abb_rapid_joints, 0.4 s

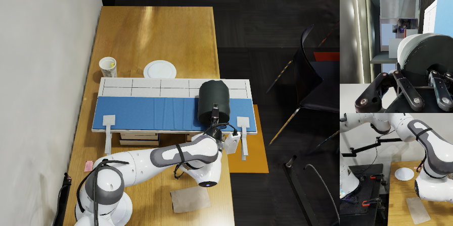R joints 47 81 -64 -115 -162 120 147, 732 -216 269, 98 -18 -1, -1 -1 -100, 48. Camera -24 -15 1369, 56 -1 -83, -1 -100 0
MoveAbsJ [47.2,81.1,-64.2,-115.0,-161.9,119.8,147.5], vmax, fine, tool0;
g_MoveTo 47.5;

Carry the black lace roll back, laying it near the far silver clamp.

MoveAbsJ [48.5,79.8,-65.8,-116.7,-163.2,119.8,148.4], vmax, fine, tool0;
g_MoveTo 7.3;
